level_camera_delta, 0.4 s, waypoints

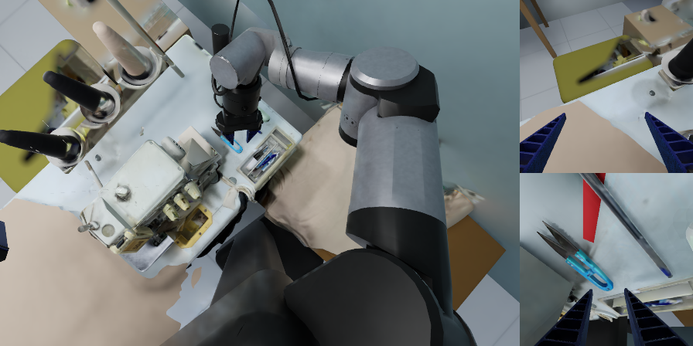R -47 695 128, -11 93 -36, 97 18 17, 43. L -585 497 -108, -32 60 73, 93 3 38, 103. Camera 727, 2 100 4, 100 -2 0

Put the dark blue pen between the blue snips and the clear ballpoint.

R542501479517550491501
